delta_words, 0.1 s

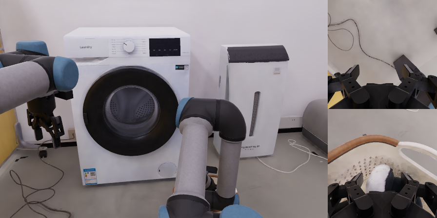R 263 891 1057, 50 74 45, 82 -22 -53, 76. L -358 397 697, -1 100 -3, 83 0 -56, 85. Camera 991, 0 38 92, 100 0 0

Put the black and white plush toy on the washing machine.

R right 1 down 1 away 1 tipaway 0 close 4 L right 0
